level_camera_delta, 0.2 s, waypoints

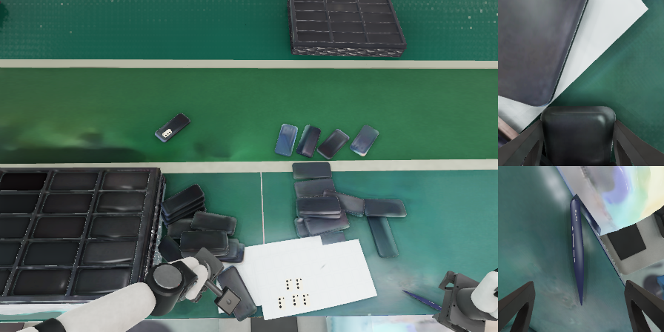R 463 699 -4, 0 100 0, -48 0 -87, 70. L -100 740 54, 2 100 -2, -62 0 -78, 53. Camera 754, 2 89 45, 100 -2 0

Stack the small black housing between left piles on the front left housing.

R500500500500500500499 L494499493500511500489
